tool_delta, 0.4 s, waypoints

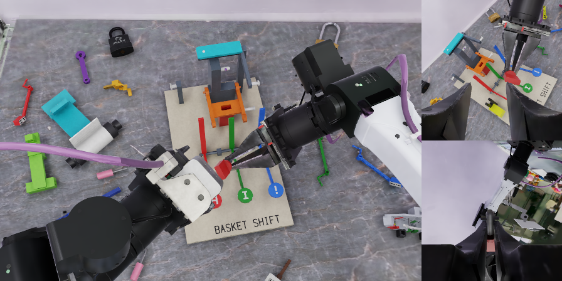R 27 599 243, -80 58 -17, 47 43 -77, 7. L -25 512 205, 63 21 75, 67 33 -66, 40. Camera 868, -1 91 42, 100 1 0

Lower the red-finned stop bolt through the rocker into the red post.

R489468489510486504493 L502498502501502501499
